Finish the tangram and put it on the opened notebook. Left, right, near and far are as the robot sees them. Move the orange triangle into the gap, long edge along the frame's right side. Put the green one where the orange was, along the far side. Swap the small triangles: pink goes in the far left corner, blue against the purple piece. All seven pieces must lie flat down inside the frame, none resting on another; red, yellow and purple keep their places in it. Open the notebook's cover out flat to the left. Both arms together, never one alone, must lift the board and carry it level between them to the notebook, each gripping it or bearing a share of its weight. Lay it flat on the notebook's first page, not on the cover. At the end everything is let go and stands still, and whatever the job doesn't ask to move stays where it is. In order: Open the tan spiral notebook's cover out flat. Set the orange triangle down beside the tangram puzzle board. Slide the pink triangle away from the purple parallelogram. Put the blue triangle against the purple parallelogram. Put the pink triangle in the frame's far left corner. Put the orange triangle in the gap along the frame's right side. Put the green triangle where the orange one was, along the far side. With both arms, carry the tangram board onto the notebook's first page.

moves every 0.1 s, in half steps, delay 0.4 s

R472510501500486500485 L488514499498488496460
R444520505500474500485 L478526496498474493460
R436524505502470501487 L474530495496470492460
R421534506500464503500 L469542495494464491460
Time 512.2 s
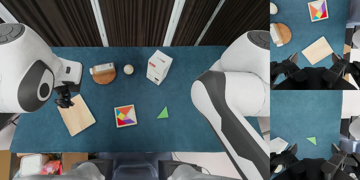C566 R565640302499600498497498400085e564555184 L440637305501600503498503400085e439556185

R414542506499460504500 L470550497494460488460
R426542505496464505500 L476548499494464488460
R422544507496462505500 L474552501494462488471
R418546509496460505500 L473552500495460486485
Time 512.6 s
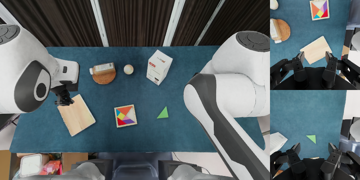C566 R559641302501600499507499400070e566554185 L437638305502600502507502400049e440555185

R427542508496466505500 L477546501496464489500
R421544506495464504500 L474548498494462488500
R415544507495460504500 L471550499495458486500
R427538508496464505500 L476546499496464489500
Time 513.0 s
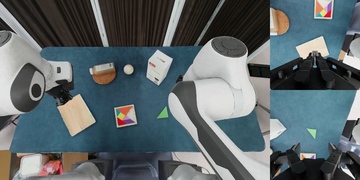C566 R548645303500600500526500403070e568553187 L432643304506600500524499403003e441554187

R420540510496462505500 L473548500494462488498
R414540511496460505500 L471550499494458488498
R424534511495466504500 L476546499494462488498
R416536512496464502500 L473550500494462488498
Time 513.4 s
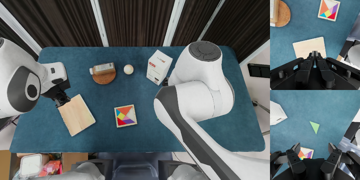C566 R537650303500600500543500410070e569551193 L428648303511599500541495409002e442553190

R410538513495460504500 L471552499494460488498
R420534513495464504500 L476546499496464489498
R416538512495462504500 L471548499494462488498
R412540514495460504500 L471550499494458488498
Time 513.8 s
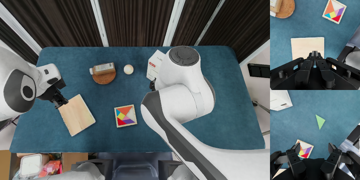C566 R526654304499600500559501419070e568549199 L424654303515599500556491418002e443552193

R422536512495466504500 L474546498496462489498
R414540511495464504500 L472550497496460489498
R409542512495462504500 L470552497494458488498
R420536510495466504500 L474546498496464489498
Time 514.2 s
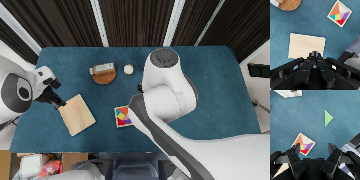C566 R515658305499600500573501432070e566548206 L420659302520598500569486429002e442550197

R414540511495464504500 L471548496493462490498
R410542513495460504500 L470550497493458490498
R422538512496464502500 L474546498493464490498
R416540512496462502500 L471550496494462488498
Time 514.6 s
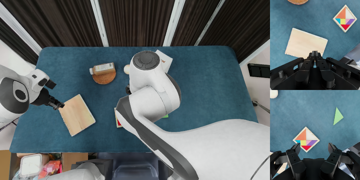C566 R504662305498600500584502446070e563547214 L415664302524597503580482443002e441549202

R412542514496460502500 L468552496494458488498
R425538514497464500500 L471546496494462491498
R419540515497462500500 L468550496493462490498
R415544517500458500500 L468552496493460490498
